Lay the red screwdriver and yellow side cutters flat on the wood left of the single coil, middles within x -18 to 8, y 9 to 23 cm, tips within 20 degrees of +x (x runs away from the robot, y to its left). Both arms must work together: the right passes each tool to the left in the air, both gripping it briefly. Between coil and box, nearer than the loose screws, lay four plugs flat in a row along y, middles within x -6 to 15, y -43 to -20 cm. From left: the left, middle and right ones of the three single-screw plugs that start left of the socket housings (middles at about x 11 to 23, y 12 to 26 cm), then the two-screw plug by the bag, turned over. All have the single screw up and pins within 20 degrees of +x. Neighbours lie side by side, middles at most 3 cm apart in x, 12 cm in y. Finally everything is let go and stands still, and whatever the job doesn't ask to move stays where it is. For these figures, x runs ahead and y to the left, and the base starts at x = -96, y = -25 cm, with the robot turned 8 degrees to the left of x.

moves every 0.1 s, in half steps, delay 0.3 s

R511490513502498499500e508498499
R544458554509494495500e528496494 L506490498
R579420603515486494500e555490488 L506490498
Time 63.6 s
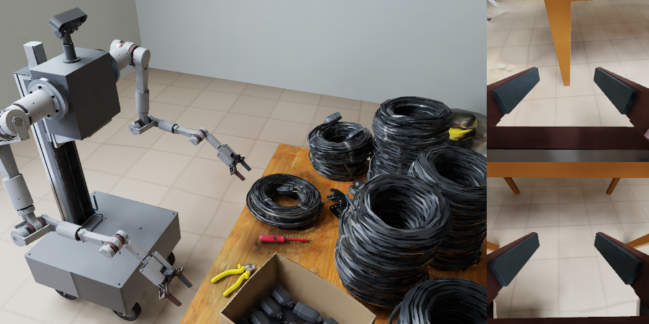C534 R448811488567570475466500406078e311764534 L505815679569567475464502407079e369766736 E500536

R601384650517478494500e582482484 L504494499
R605354687519472495500e600472482 L504494499
R585338714518466497500e614460479 L504492499
R556330723511462502500e619450477 L502496499
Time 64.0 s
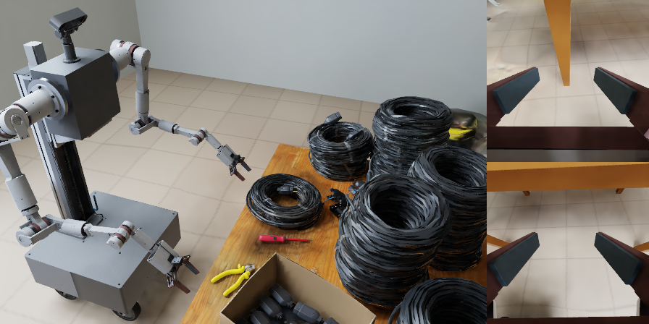C534 R457801502569571485472507404078e318762532 L505815679569567475464502407079e369766736 E500536

R520340719505460507500e623436475
R485360700495462510500e619428475
R454386669486464514500e611422477
R436412631480468516500e600418482
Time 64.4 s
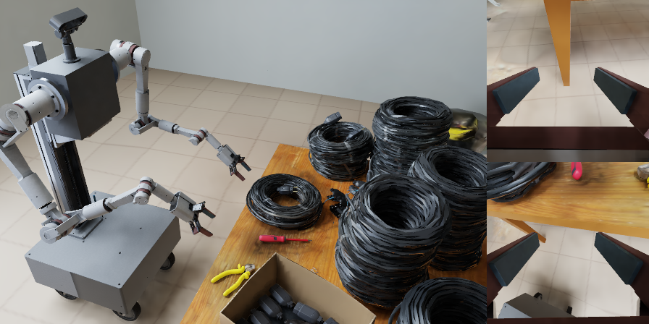C534 R471770546568573511496519402078e340753528 L505815679569567474464502407079e369766736 E500536

R431436590478476515500e584422484
R436456558476482511500e565430486
R452472533479488508500e548446491
R471484515486494503500e528466496
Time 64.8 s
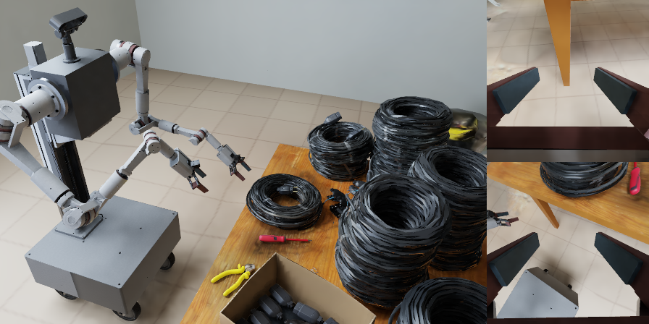C534 R458748581553583518519509402078e363737523 L505815679569567474464502407079e369766736 E500536

R489492506e512486498
R499498503
hold
hold
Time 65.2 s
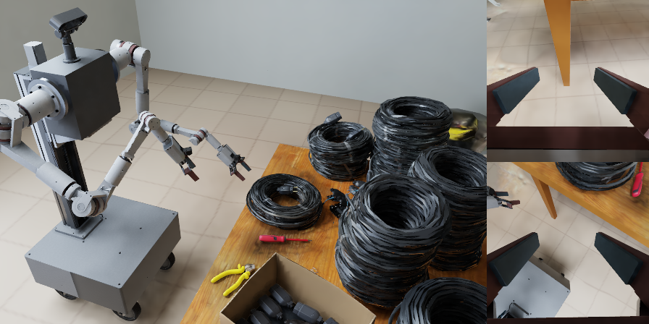C534 R451744585549586512525500403078e371729522 L505815679569567474464502407079e369766736 E500536

hold
hold
L505496496e508500499
L515486484497500503500e528498496
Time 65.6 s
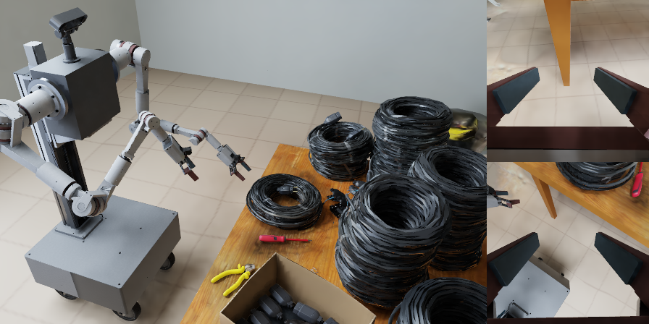C534 R451744585549587512524500403078e371729522 L505815679569567474464502407079e370766736 E500536

L529470468493498509500e557496492
L541452455492498514500e583490488
L550434445492498514500e603482485
L552418440493498515500e620472483
L548404441496500518500e632458482
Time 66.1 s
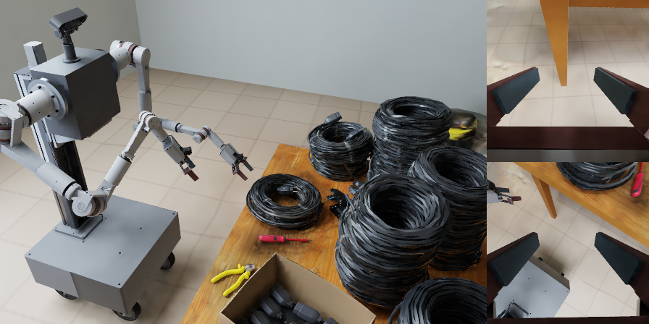C534 R451744585549587512524500403078e371729522 L510810673565571472465496406079e381764735 E500536

L544390445499502520500e639444482
L536378454501502521500e639430482
L525372469505500519500e635418484
L518366485509500518500e625410487
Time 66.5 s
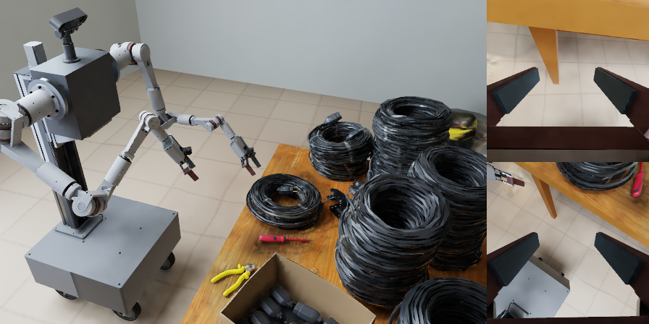C534 R451744585549587512524500403078e371729522 L518792660554579470467487406079e406756731 E500536

L509366501513498517500e616402491
L503368514516498513500e602400494
L496378525517498511500e584402496
L494390530516496509500e568412500
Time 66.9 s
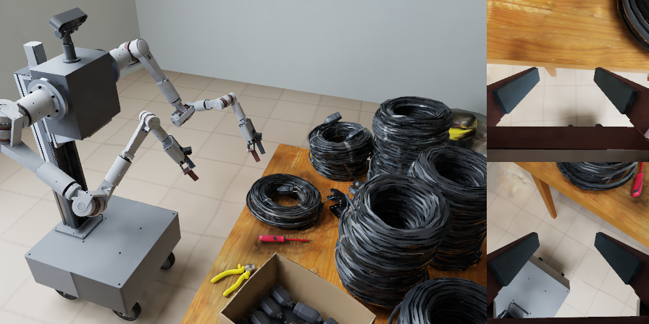C534 R451744585549587512524500403078e371729522 L521767657540588476470488405079e431739728 E500536

L492408531513496506500e552424502
L495430526510496503500e535444502
L497458516507498502500e520466501
L498484505e508486499
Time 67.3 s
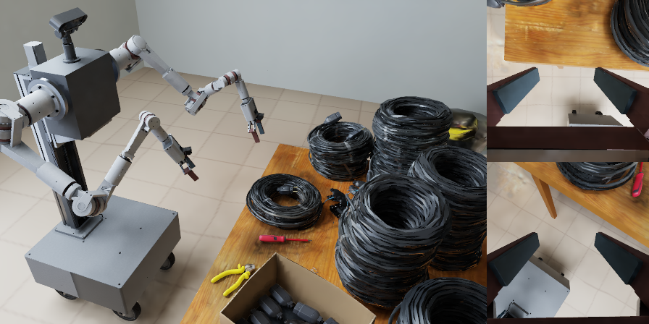C534 R451744585549587512524500403078e371729522 L519744663534593487472497404079e446722727 E500536

hold
hold
hold
hold
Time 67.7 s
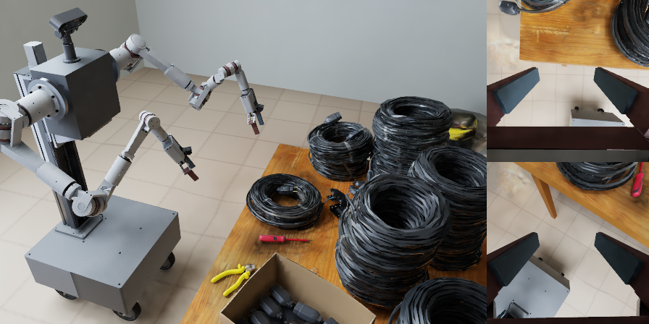C534 R451744585549587512524500403078e371729522 L518739664533594490473500404079e450716727 E500536

B504498498
B509497497
B514495496
B517494496
B518493495
B518493495
B518493495
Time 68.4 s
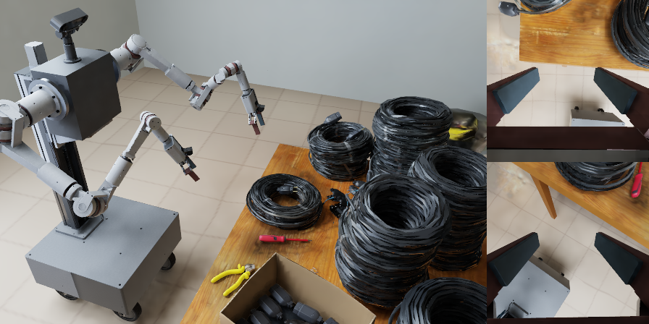C534 R453744583549587512524500403078e372729520 L520739663533594490473500404079e452716726 E500536

B518493495
B519493495
B519493495
B519493495
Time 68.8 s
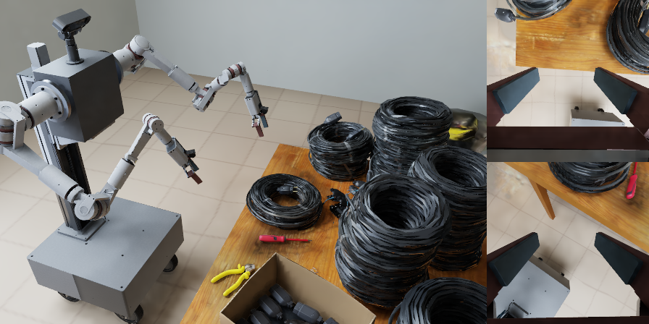C534 R456744579549587511523500403078e375729517 L524739658533594490472500404079e456716721 E500536

B518493495
B518493495
B518493494
B518492494
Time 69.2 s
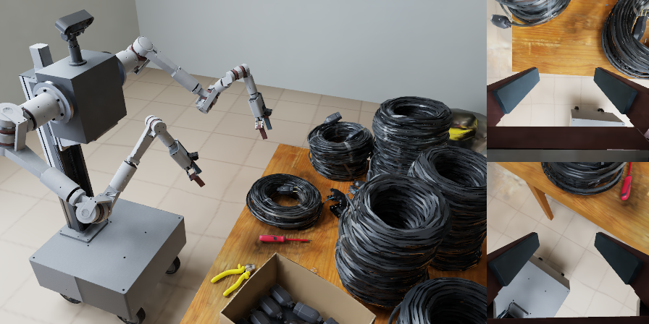C534 R459744574549587511522500403078e377729513 L528739653533594490471500404079e461716717 E500536

B519492495
B519492495
B519493495
B518493495
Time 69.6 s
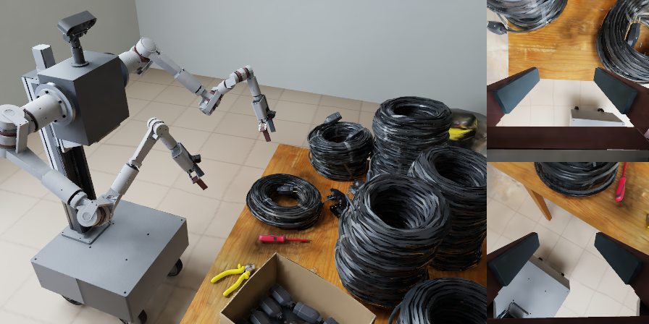C534 R462744569549587510521500402078e380729509 L531739647533594489470500405079e465716712 E500536

B518493494
B518493494
B518493495
B518493495
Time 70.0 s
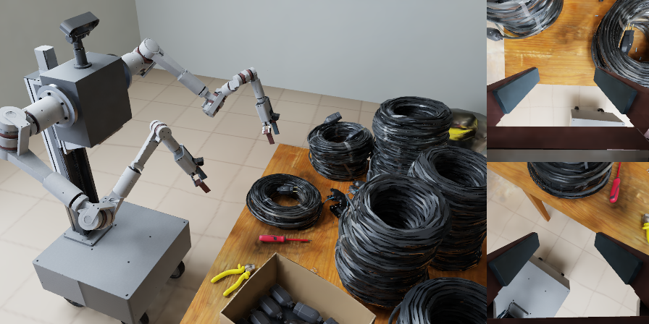C534 R465744565549587510520500402078e382729505 L535739642532594489469500405079e470716708 E500536

B518493495
B519493495
B519493495
B519493495
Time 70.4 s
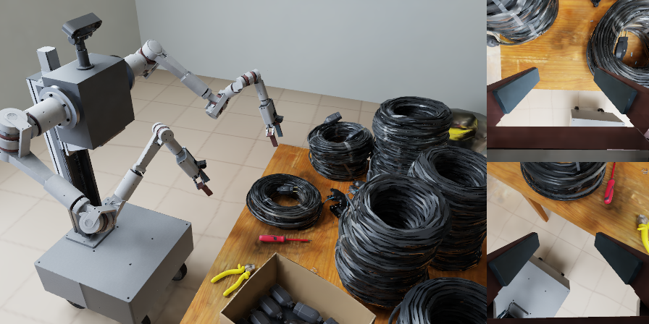C534 R468744561549587509520500402078e384729502 L538739637532594489468500405079e473716703 E500536

B519493494
B518493495
B518493495
B518493495
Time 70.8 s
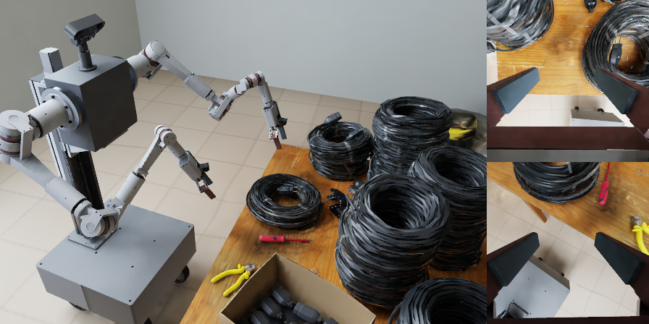C534 R471744556549587509519500402078e387729498 L542739631532594489467500405079e478716698 E500536

B518493495
B518493495
B518493494
B518493494
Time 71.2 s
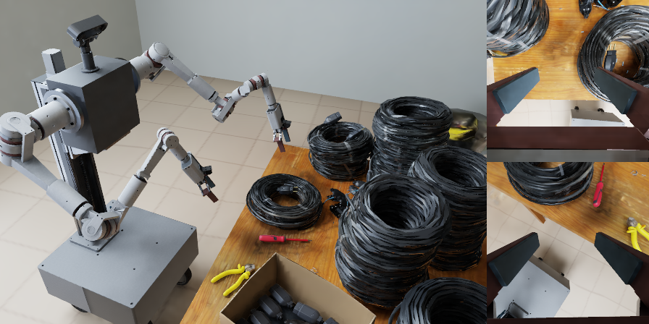C534 R474744551549587508518500402078e389729494 L546739626532594488466500406079e482716693 E500536

B519493495
B519493495
B519493495
B518493495
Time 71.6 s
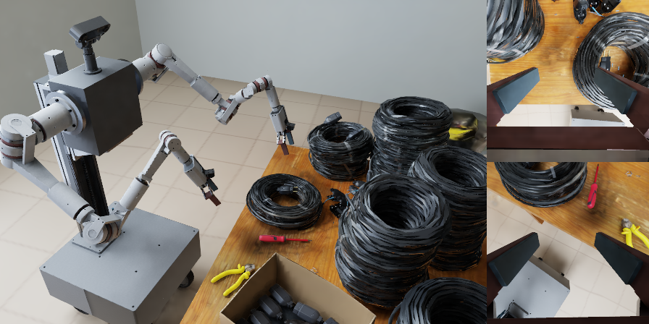C534 R476744546549587508516500401078e391729490 L549739620532594488465500406079e487716689 E500536

B518493495
B518493495
B518493495
B519493494
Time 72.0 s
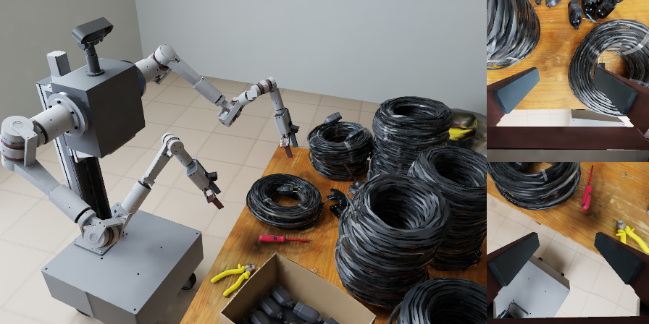C534 R479744541550587507516500401078e393729486 L553739615532594488465500406079e491716684 E500536

B519493494
B519493495
B518493495
B518493495
